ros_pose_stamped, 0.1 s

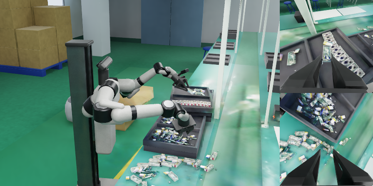R 482 -207 167, 5 43 -90, 90 37 23, 34. L 512 401 194, 72 -41 -56, -50 -87 0, 27. Base. Camera 433 -1568 875, -12 93 -34, 99 13 0
right_pose: {position: {x: 0.4824, y: -0.2067, z: 0.1665}, orientation: {x: -0.525, y: -0.821, z: -0.202, w: 0.097}}
right_gripper: {position: 0.0342}
left_pose: {position: {x: 0.5122, y: 0.4007, z: 0.1938}, orientation: {x: 0.852, y: -0.227, z: 0.456, w: 0.121}}
left_gripper: {position: 0.0271}
base: {forward: 0.0000, left: 0.0000, turn_left: 0.000}

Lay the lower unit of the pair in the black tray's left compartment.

right_pose: {position: {x: 0.4731, y: -0.2262, z: 0.1641}, orientation: {x: -0.514, y: -0.830, z: -0.199, w: 0.085}}
right_gripper: {position: 0.0345}
left_pose: {position: {x: 0.5073, y: 0.4292, z: 0.1945}, orientation: {x: 0.865, y: -0.187, z: 0.456, w: 0.097}}
left_gripper: {position: 0.0165}
base: {forward: -0.0001, left: 0.0000, turn_left: 0.000}
